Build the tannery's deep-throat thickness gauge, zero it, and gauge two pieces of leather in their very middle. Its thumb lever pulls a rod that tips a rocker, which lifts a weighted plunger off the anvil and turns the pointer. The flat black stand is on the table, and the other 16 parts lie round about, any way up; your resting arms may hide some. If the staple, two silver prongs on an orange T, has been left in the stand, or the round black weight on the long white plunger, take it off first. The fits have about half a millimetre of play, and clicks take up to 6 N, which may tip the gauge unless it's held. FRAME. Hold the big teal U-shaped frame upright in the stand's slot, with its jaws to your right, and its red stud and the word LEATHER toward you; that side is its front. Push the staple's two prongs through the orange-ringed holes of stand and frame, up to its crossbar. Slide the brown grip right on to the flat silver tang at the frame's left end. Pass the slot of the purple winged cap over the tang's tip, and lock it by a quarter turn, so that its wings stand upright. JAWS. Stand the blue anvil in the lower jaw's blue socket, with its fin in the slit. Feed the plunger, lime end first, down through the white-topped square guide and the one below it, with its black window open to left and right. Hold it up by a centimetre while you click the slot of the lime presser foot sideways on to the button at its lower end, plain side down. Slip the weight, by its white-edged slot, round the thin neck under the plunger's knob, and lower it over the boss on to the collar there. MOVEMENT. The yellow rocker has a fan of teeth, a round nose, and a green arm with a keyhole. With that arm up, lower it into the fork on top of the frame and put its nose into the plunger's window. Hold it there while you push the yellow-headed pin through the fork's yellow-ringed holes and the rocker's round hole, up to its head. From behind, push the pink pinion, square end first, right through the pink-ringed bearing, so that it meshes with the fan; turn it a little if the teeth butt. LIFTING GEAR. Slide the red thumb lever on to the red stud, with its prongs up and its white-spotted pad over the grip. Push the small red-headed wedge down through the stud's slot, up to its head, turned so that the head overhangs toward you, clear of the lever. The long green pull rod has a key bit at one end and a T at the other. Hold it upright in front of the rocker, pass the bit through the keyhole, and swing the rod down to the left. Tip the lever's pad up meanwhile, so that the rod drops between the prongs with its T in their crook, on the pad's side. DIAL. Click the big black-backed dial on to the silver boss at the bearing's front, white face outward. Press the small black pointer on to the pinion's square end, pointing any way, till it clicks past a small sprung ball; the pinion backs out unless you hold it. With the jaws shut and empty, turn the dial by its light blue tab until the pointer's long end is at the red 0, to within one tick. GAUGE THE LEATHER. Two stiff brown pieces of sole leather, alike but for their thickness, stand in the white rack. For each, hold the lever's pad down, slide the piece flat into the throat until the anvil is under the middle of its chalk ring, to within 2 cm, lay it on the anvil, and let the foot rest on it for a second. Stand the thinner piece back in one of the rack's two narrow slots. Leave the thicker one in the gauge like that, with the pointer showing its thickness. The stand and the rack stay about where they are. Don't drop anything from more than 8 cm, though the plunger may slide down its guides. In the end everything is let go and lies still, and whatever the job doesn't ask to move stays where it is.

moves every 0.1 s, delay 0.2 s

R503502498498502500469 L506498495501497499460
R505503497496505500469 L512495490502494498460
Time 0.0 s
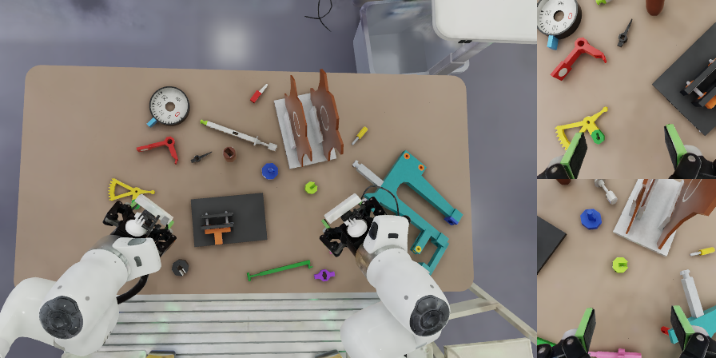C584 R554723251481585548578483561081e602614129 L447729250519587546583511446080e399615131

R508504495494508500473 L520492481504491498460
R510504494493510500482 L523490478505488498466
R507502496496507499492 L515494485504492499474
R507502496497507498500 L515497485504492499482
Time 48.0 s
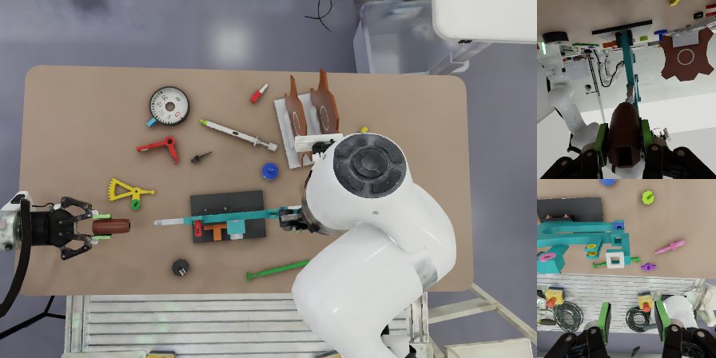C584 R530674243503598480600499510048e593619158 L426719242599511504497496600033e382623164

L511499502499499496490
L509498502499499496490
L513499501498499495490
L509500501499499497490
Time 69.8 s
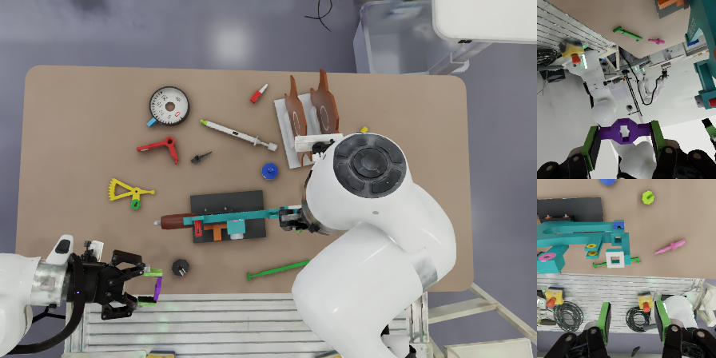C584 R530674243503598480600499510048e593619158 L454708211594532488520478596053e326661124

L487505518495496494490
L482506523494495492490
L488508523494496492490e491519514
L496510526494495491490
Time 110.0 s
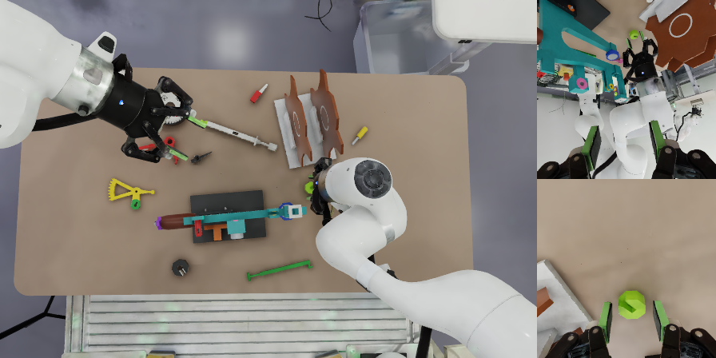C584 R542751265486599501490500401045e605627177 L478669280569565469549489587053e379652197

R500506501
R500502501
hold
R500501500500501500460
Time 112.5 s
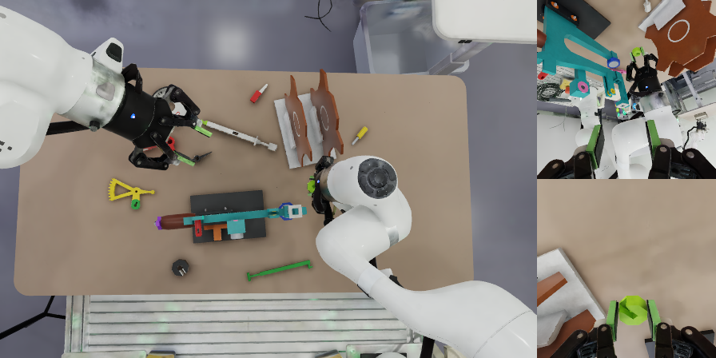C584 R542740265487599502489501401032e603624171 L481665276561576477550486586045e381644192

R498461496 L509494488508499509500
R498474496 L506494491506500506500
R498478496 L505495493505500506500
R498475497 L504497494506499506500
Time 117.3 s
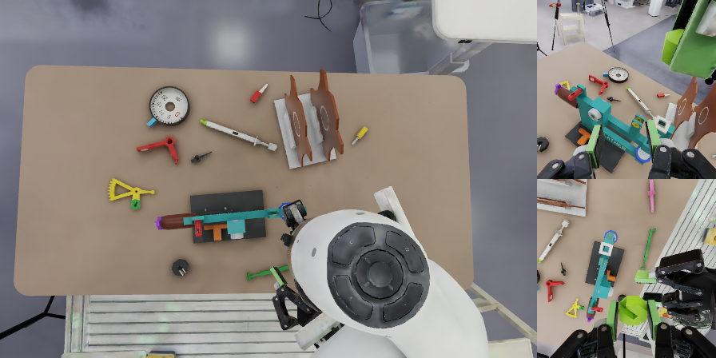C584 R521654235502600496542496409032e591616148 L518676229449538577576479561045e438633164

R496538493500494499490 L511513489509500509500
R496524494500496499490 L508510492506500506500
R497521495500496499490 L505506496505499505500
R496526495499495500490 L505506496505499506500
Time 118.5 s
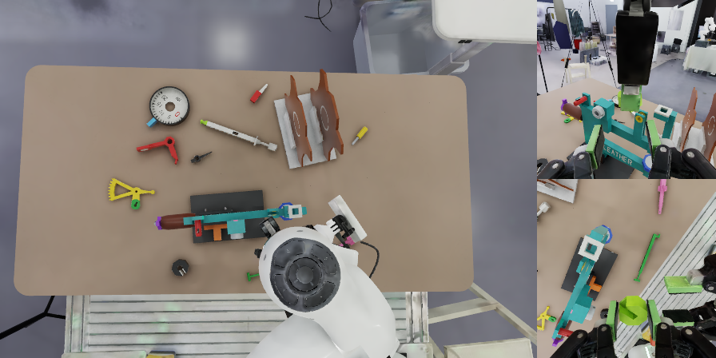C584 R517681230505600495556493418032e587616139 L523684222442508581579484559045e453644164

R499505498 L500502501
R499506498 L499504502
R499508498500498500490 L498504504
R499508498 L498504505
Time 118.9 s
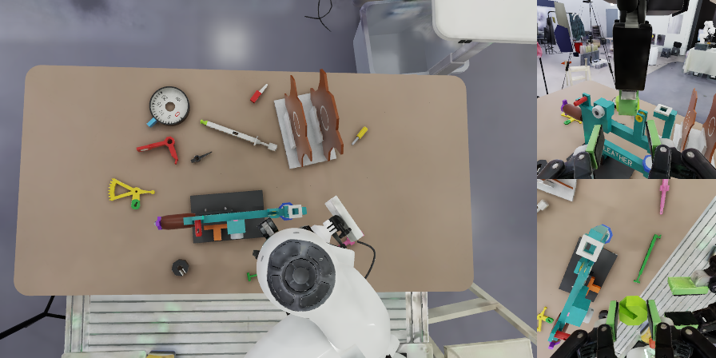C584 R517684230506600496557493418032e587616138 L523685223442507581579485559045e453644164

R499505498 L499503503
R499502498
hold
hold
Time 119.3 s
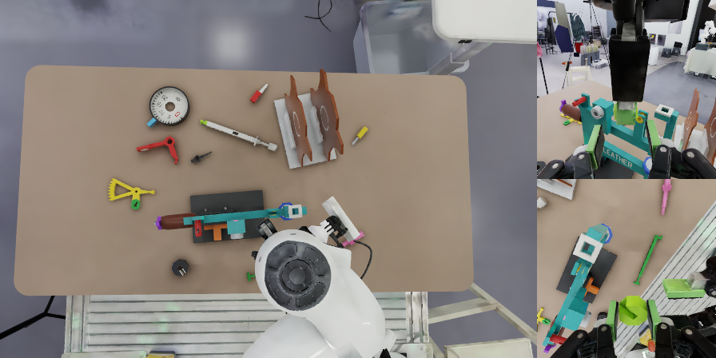C584 R517686230506600496559493419032e586616138 L522686224441507581579485559045e453644165

hold
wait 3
L495500506
L492500511
L492500511501500499500
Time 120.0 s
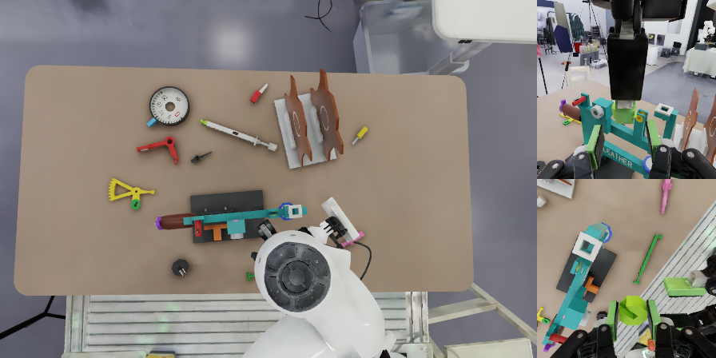C584 R517686229506600496559493419032e586616138 L522686224442506581580485558045e452644165

L494501507
L496501504
L495500505
L496500506
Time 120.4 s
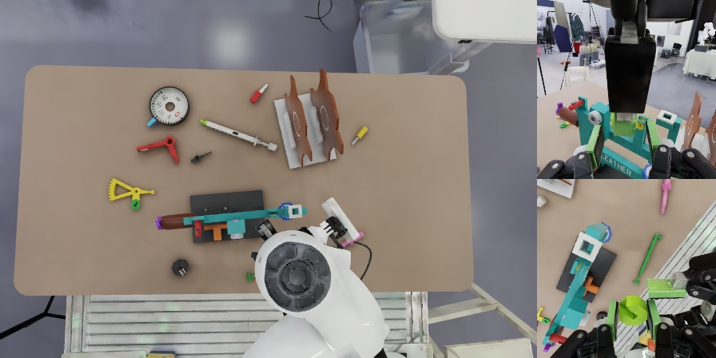C584 R517686229506600496559493419032e586616137 L519686228442506581580484558045e450643166

L496501505
L496501504
L495501505
L497500503
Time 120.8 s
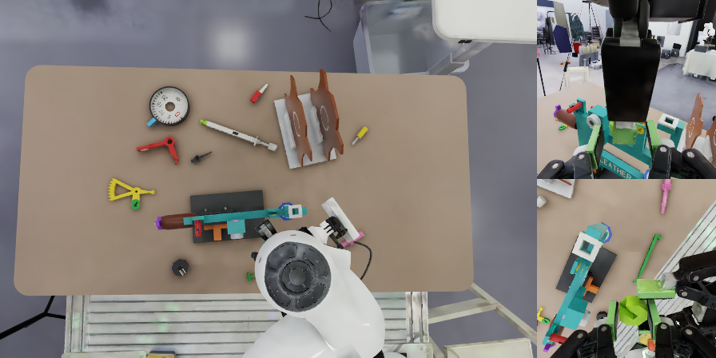C584 R517686229506600496559493419032e586616137 L517686230442506581580484558045e449642167

hold
L500501499500500500460
L500501499500500500460
L500500499500499500460
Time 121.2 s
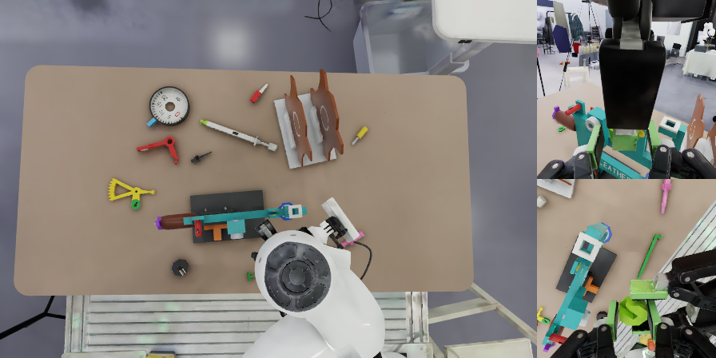C584 R517686229506600496559493419032e586616137 L517686231442506581580483558043e448641167

L500500500500499500466
L500500500500499500469
L500500500500500500469
L500500500500500500469
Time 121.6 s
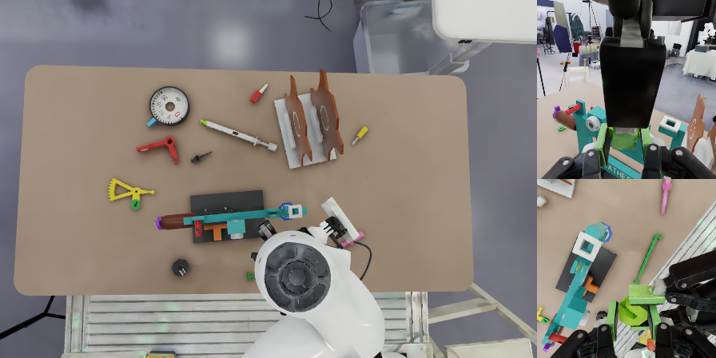C584 R517686229506600496559493420032e586616137 L517686231442506581579483558031e448641167

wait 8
R500500500500500499514
R500500500500500499511
R500500500500500500511
R500499500500499500505
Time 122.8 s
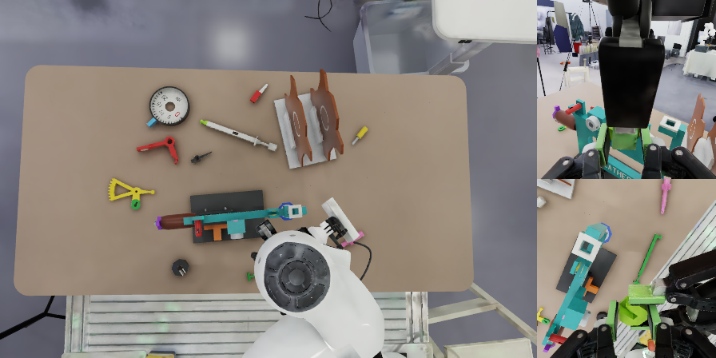C584 R517686229506600496558493419037e586616138 L517686231441506581579483559031e448641167

hold
hold
hold
hold
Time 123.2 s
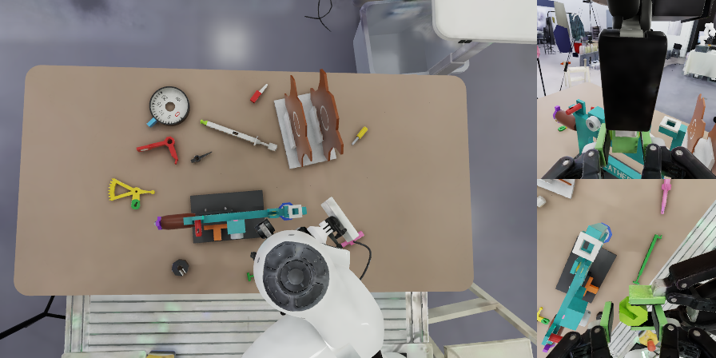C584 R517686229506600496559493420043e586616138 L517686231442506581579483559031e448642167

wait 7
R499491501
R499482501
R498478506499497501500
R498482511499494501500
R499491520498489500500
R499495524498485500500
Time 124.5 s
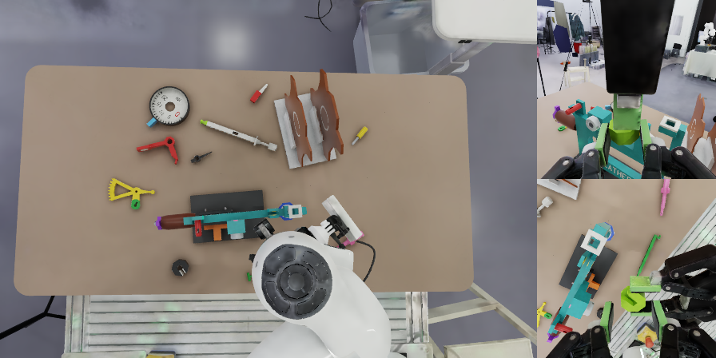C584 R516679231506600496561493421043e587616141 L517686231442506581579483558031e448641167

R498499529497483501489
R499501531498482501489
R499503530498481500492
R499504529498481500500
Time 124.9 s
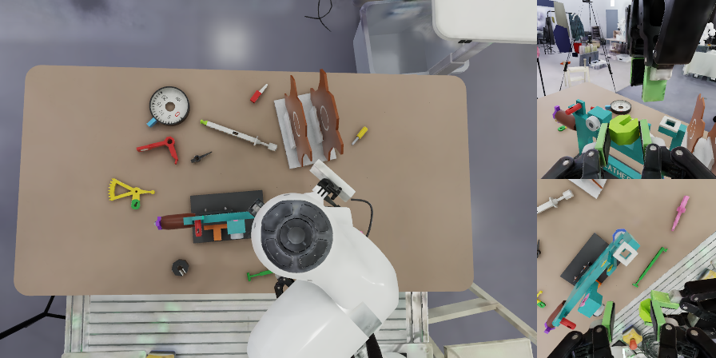C584 R516678243506600495580492440031e593620160 L517686231442506581579483558031e448641167

R499508528498481500500
R499512528498481501500
R499517525498481500500
R499518524498482500500
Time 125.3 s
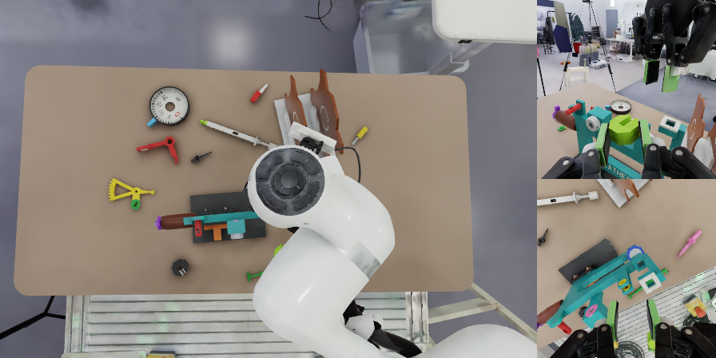C584 R516681253508600494592491462031e594626174 L517686231442506581579483558031e448641167

R499521522498481500500
R499523521497481501500
R500523520498481501500
R499524520498481501500
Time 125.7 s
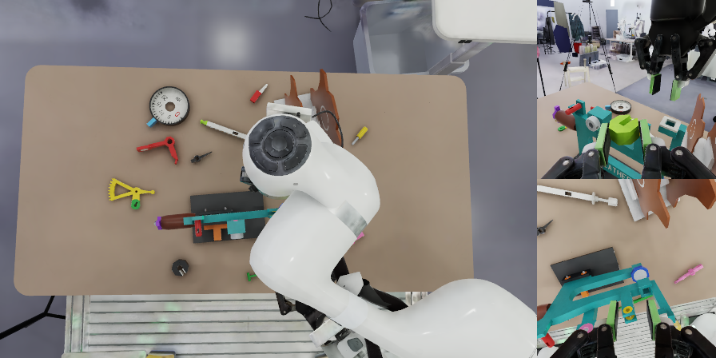C584 R516691264509599493599490494031e593634185 L517686231442506581579483558031e448641167

R499525518498481501500
R498525517498481500500
R499526518498482501500
R499526517498482501500
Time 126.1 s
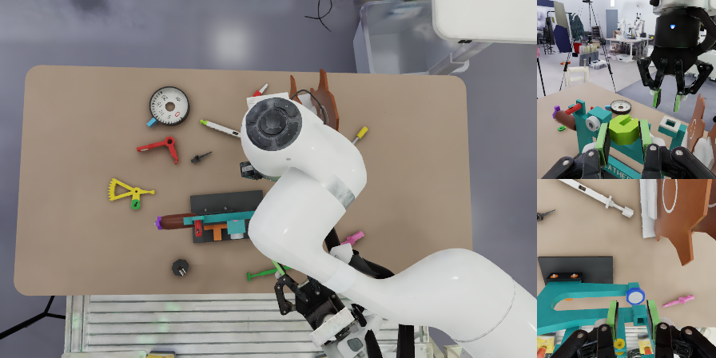C584 R516700270510599493598491519031e592640191 L517686231442506581579483558031e448641167

R500527516498481501500
R499527515498481500500
R498526515498481501500
R498527516498481501500
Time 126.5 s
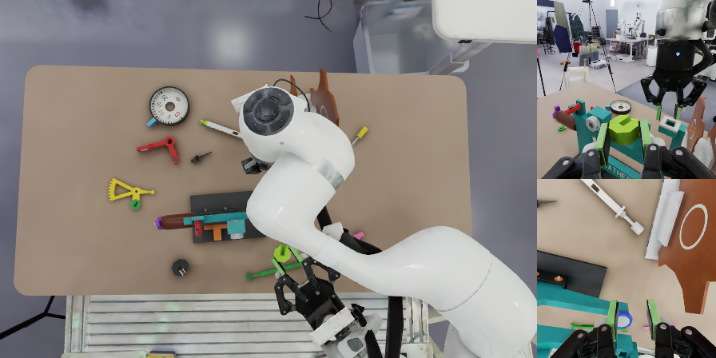C584 R516711277512599493589493546031e591647196 L517686231442506581579483558031e448641167

R500527516498481501500
R499528515498481501500
R498527514499481501500
R499526515499482501500
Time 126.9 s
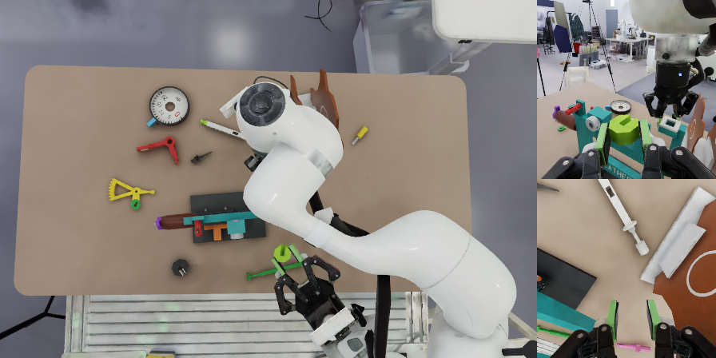C584 R516724283513599493570496572031e589655201 L517686231442506581579483558031e448641167

R499515509499490500500
R499513508499491500500
R499513507499488500500
R499517509499489501500
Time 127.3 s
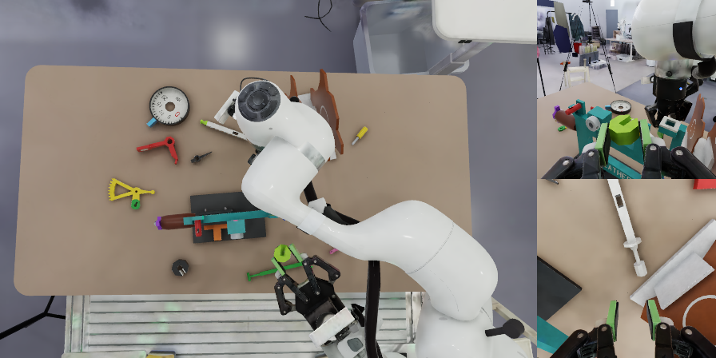C584 R516731287514599494556497583031e587661203 L517686231442506581579483558031e448641167

R499512507499494501500
R499507505499495500500
R499506503499494500500
R499509504499495500500
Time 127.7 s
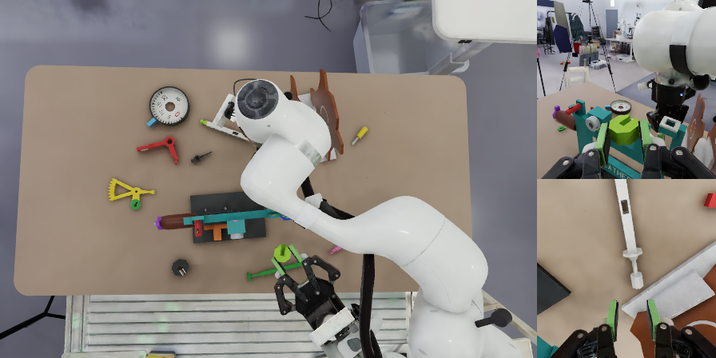C584 R516737290514599495545498589031e586664205 L517686231442506581579483558031e448641167

R500509505500496501500
R499505504500496501500
R499505503500496500500
R500507504499496500500
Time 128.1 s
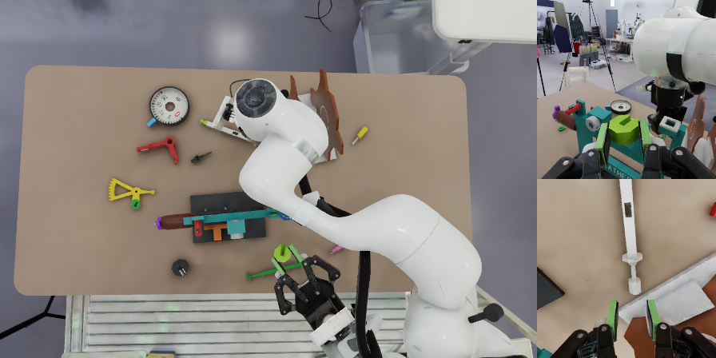C584 R515739291514599495538499592031e585666205 L517686231442506581579483558031e448641167

R500507503499497500500
R500504502
hold
hold
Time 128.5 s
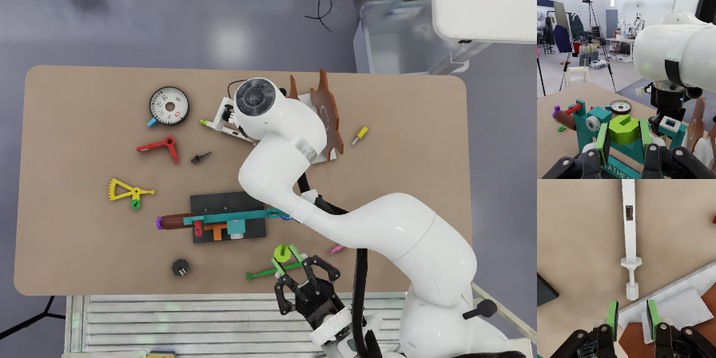C584 R516742292515599495534500594031e584668206 L517686231442506581579483558031e448641167

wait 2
R501509500
R502516500500499501500
R502516500
R502512500
R501508499
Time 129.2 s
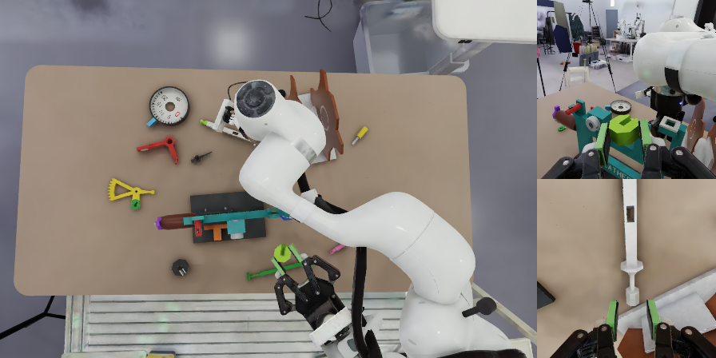C584 R516745292514599495533500594031e584669206 L517686231442506581579483558031e448641167

R500509498499500501500
R501510499
R501505500
R499504499
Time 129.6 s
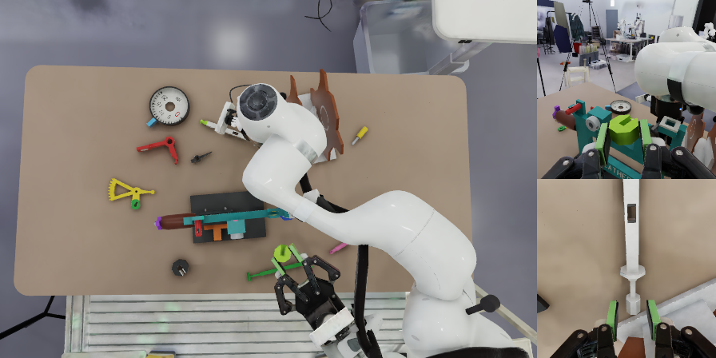C584 R517750292514599494533501594031e586670207 L517686231442506581579483558031e448641167

R499505499
R500508499
R501507500
R500503500
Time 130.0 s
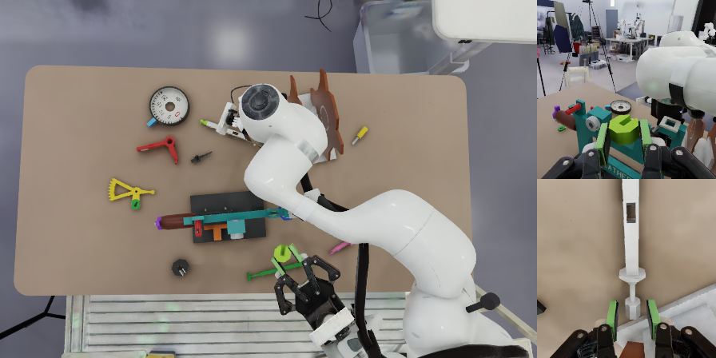C584 R517752292513599493533502594031e587671207 L517686231442506581579483558031e448641167

hold
R499500499501500500468
R500500500501501500468
R500500500500501500472
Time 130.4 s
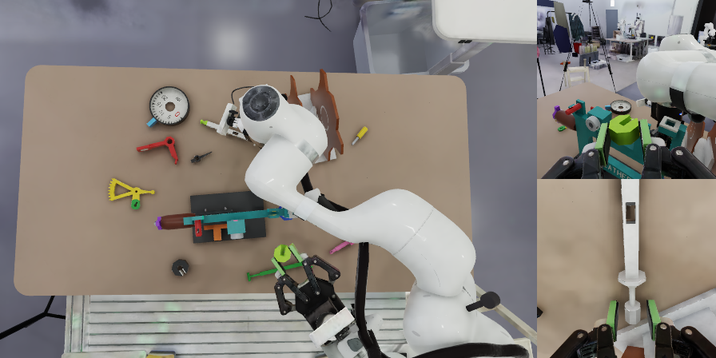C584 R517752292513599494533501594030e587671207 L517686231442506581579483558031e448641167

R501500500500500500481
R499500499500500500482
R499500499500500500482
R500500500500500500482
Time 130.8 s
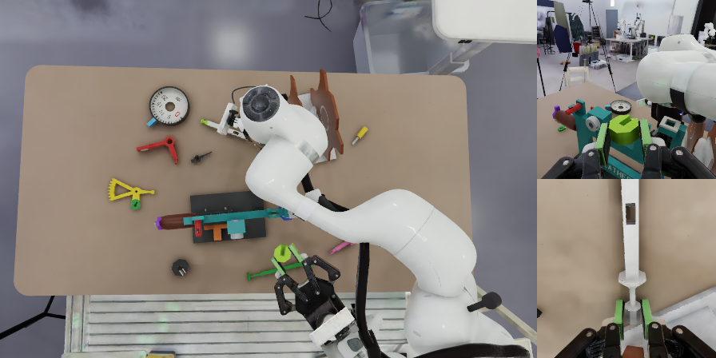C584 R517752292513599494534501594017e587671207 L517686231442506581579483558031e448641167

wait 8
R500492500 L500504500500503501490
R500483499 L500507501500506502490
R500472491497504500490 L499510502500510502490
R499468482494508501490 L498512504501511502490
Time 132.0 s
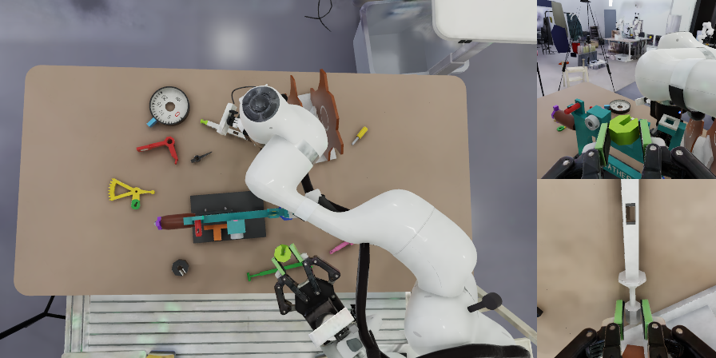C584 R517750292514599495534501594017e587669207 L517688231445506583582485555031e447640167

R499479486495506501490 L498508503501508502490
R500482484495506500490 L499510502501508502490
R499481477493509499490 L501511502500510502490
R499472472492511499490 L499513503500512503490
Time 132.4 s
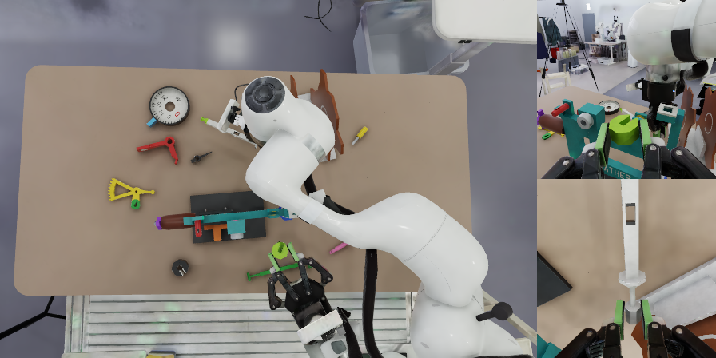C584 R517740287512598487541506591017e588666206 L517692232455504589588487545031e442636167

R499481484496506500490 L498507503500507502490
R501484485496506500490 L500507503501508501490
R502482480494510499490 L502510502501510502490
R502472476493511499490 L498514502501512503490
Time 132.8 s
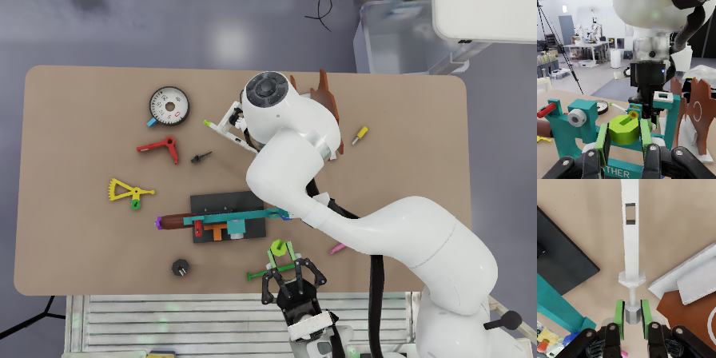C584 R517732279511597478552513584017e588662204 L517696233467503594594489533031e437632166

R503469480493511499490 L498514503500512503490
R505471482493512499490 L501513504500513503490
R506475486493511499490 L499512503501512502490
R507471486494511499490 L499512503501512502490
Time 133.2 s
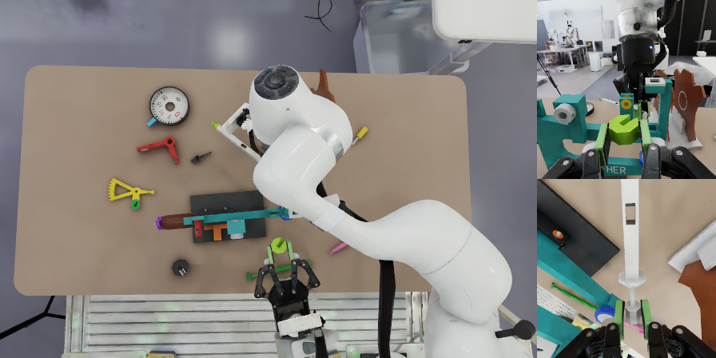C584 R519720269508594466567520571017e590658203 L517702234486501599599494514031e432628163

R507470486493513499490 L501513503500513503490
R507474489494511499490 L500511503500511503490
R509473491493511499490 L499510503501509502490
R508472489493513498490 L502509501501509501490
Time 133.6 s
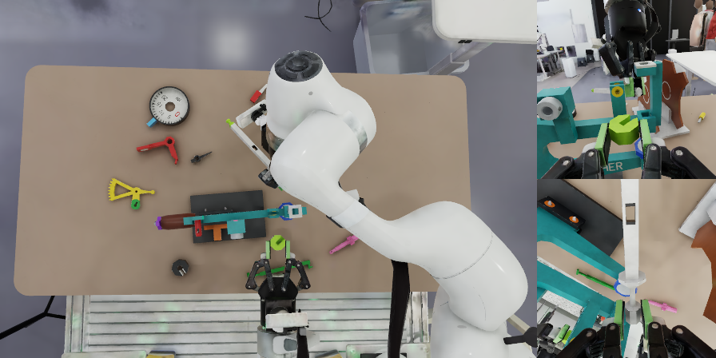C584 R522709265503591458577524559017e591656202 L516707235502501600600498498031e428626161

R507474492494510499490 L501508502500508501490
R509474493494510499490 L499505503500506501490
R509472492492513499490 L501502502501505501490
R508476494494511500490 L501503501501504501490
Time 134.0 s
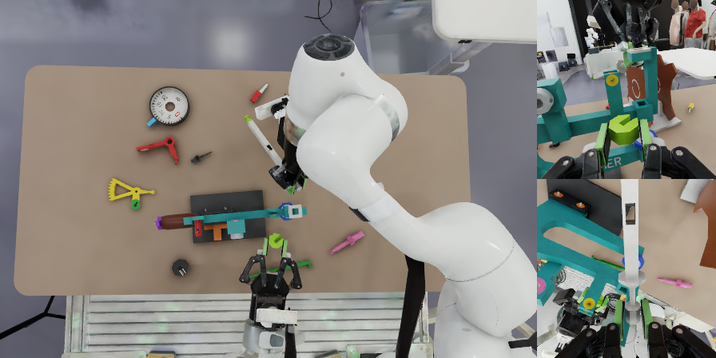C584 R526698261497586449587527541017e592655201 L516711236514500599599500486031e425624160

R510475495494511500490
R509473492493513499490 L501499501
R508475494494510500490 L502498500
R510475496494511500490
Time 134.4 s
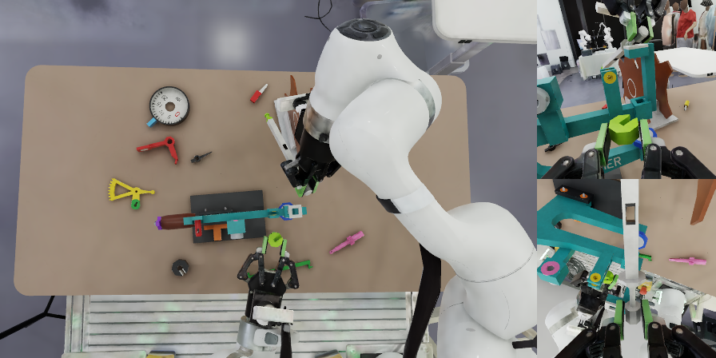C584 R529688259489582444593529524017e593655201 L516713236518500598598502482031e424624159

R509473494493514499490
R508477495494510500490
R512476495494510500490
R507474494492513500490
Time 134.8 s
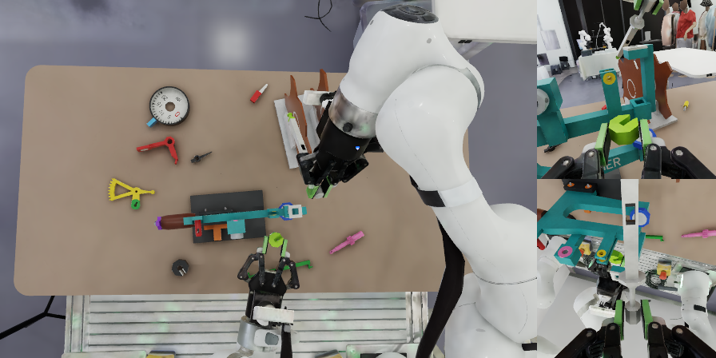C584 R534678258479577439595530505017e596654201 L516712236518500598598502482031e424624159

R507477495494510501490
R513476496495511501490
R507474493493513500490
R506478494494510501490
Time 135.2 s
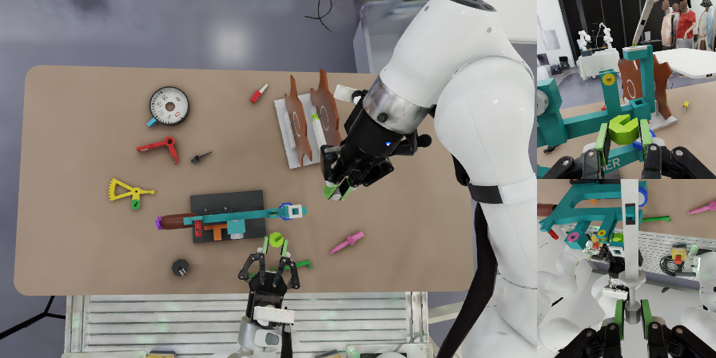C584 R538667256468571437595529485017e604651200 L517712236518500598598501482031e424624159

R512478495494510501490
R506476495492513501490
R507478495494510502490
R512477495494510502490
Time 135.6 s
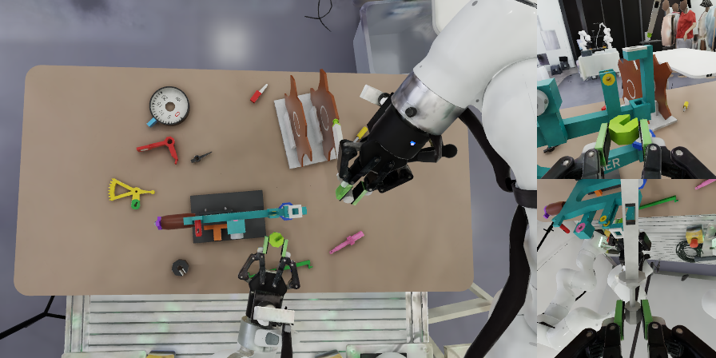C584 R541657255456564437589528465017e612647197 L517712236518500598598501482031e424624159

R506475494492513502490
R506479495494510503490
R512478494495510503490
R506474495492513503490
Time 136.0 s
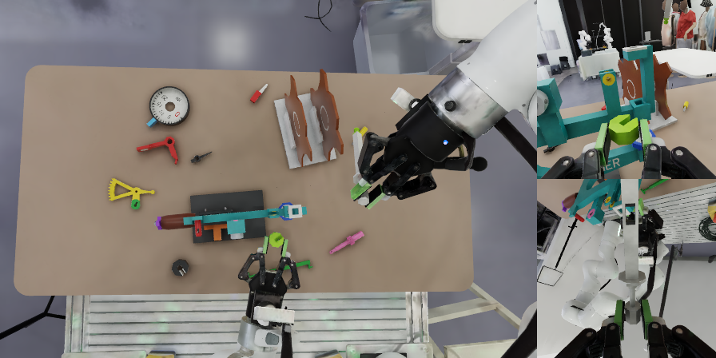C584 R546648254445558440583527451017e620643192 L517712236518500598598501482031e424624159

R506480495494510503490
R510479493494509503490
R504474495491512505490
R505478496494509504490
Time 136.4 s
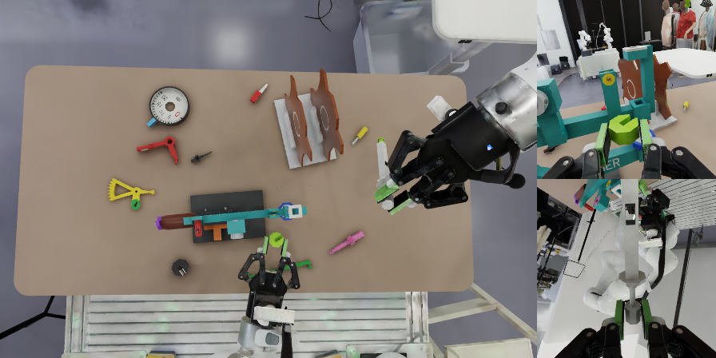C584 R550639252434551445573525436017e628637184 L517712236518500598598501482031e424624159

R508478494495509504490
R500472494492512506490
R502479495493510505490
R500484493495507503490
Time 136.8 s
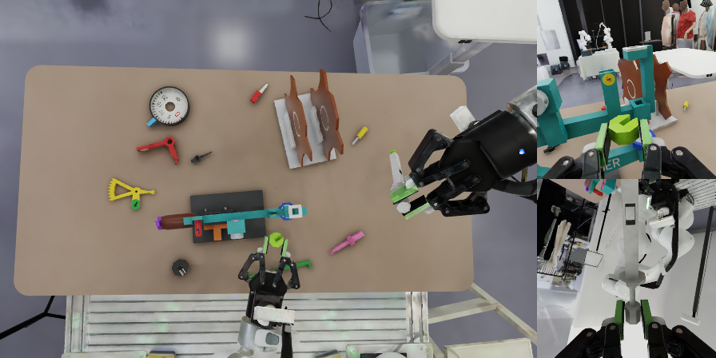C584 R552628251423540451561523424017e632633176 L517712236518500598598501482031e424624159

R487481495494508505490
R479487496492511507490
R478499495492511506490
R469512497491512509490
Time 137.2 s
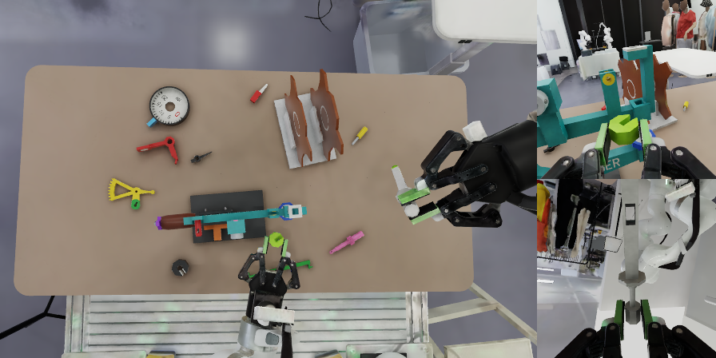C584 R550620250414530459548519414017e635628166 L517712236518500598598501482031e424624159

R466516499491513511490
R481511498495508507490
R482509499495507507490
R477508501492510510490
